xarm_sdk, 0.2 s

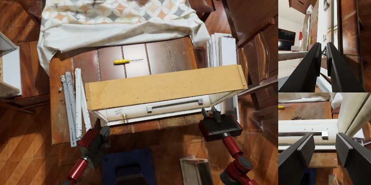R 353 -399 97, 81 2 -59, 2 -100 0, 38. L 336 77 94, 68 -54 -50, -61 -3 -79, 9. Camera 260 8 984, 24 -11 -96, -16 -98 7
right.set_servo_cartesian([352.9, -398.9, 96.6, -179.8, -54.0, 1.1])
right.set_gripper_position(410)
left.set_servo_cartesian([336.1, 76.8, 94.0, -122.5, -20.5, -115.9])
left.set_gripper_position(94)

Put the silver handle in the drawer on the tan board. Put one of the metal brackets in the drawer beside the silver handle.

right.set_servo_cartesian([329.4, -399.7, 109.9, -179.8, -53.6, 1.3])
right.set_gripper_position(399)
left.set_servo_cartesian([345.8, 17.5, 81.9, -122.6, -13.8, -127.1])
left.set_gripper_position(0)
